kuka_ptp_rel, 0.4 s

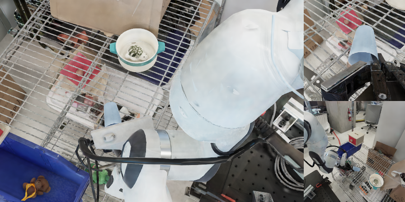R joints 16 48 5 -115 -102 128 -22, 599 74 22, 57 -58 -58, -72 -70 0, 6. Camera 371 351 848, 20 -41 -89, -90 -45 0

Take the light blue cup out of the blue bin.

PTP_REL {A1 0.02, A2 0.04, A3 -0.02, A4 0.00, A5 0.00, A6 -0.10, A7 0.05}
GRIP(26.3)
